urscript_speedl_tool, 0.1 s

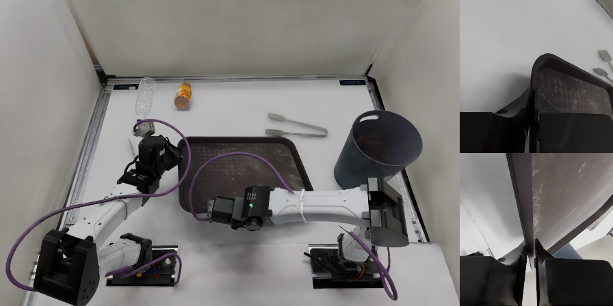R 70 814 302, -1 90 44, -2 -44 90, 7. L -186 807 499, 9 50 86, 81 -55 23, 7. Camera 945, -2 86 52, 100 2 0

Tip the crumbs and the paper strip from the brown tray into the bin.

speedl(in_tool([-0.006, -0.085, 0.098, 0.03, -0.09, 0.08]), a=5) # right
rq_move(255) # right
speedl(in_tool([-0.110, -0.041, 0.081, -0.10, -0.08, 0.02]), a=5) # left
rq_move(255) # left
